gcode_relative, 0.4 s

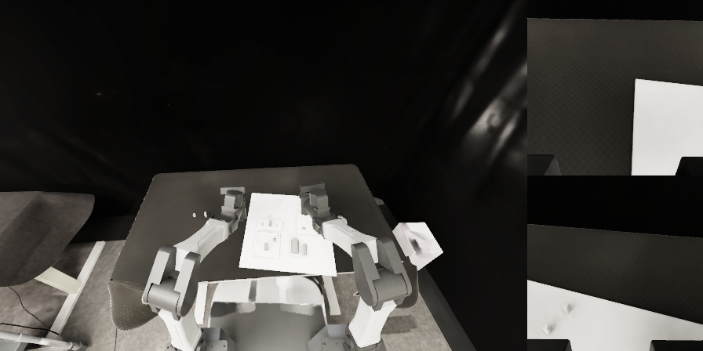R 501 -155 97, 89 14 -44, 16 -99 1, 13. L 469 130 89, 80 -5 -60, -2 -100 5, 28. Camera -58 20 865, 70 0 -72, -2 -100 -2

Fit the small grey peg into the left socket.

T1 G91 G1 X25.3 Y31.7 Z-4.2 A0.1 B-0.7 C3.4 S0.0
T2 G91 G1 X2.9 Y45.2 Z-2.0 A-0.3 B-0.1 C1.9 S28.0
